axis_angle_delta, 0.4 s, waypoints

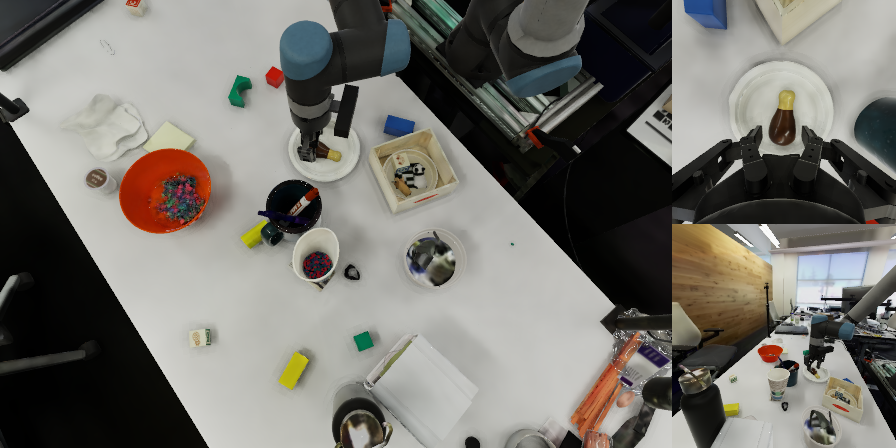R 431 -43 31, 0 0 -100, 77 64 0, 56. Camera 646 306 806, -18 -22 -96, -79 61 0

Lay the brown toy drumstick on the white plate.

position: 0.0 0.0 6.1; rotation: -0.38 -0.92 -0.05 0.1; gripper: 5.6
